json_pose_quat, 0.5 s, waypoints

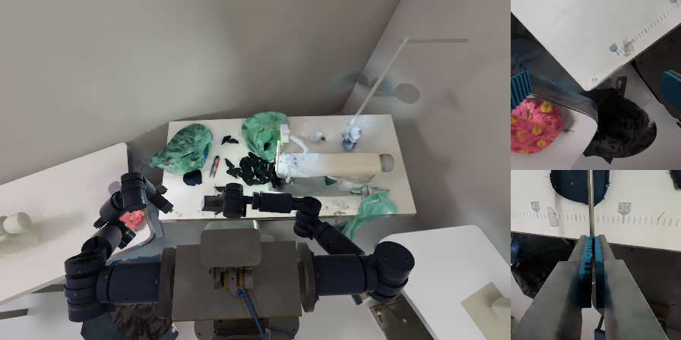R 274 116 57, -5 33 -94, 1 -94 -33, 3. L 305 333 128, 0 -1 -100, -65 -76 0, 92. Camera 1 -37 1238, 37 -2 -93, -4 -100 1
{"right": {"position": [0.274, 0.116, 0.057], "rotation": [0.166, -0.986, -0.010, 0.023], "gripper": 0.003}, "left": {"position": [0.305, 0.333, 0.128], "rotation": [0.003, 0.939, -0.344, 0.003], "gripper": 0.092}}

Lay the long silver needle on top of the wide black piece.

{"right": {"position": [0.272, 0.132, 0.059], "rotation": [0.182, -0.982, -0.057, 0.015], "gripper": 0.000}, "left": {"rotation": [0.001, 0.939, -0.343, 0.003]}}
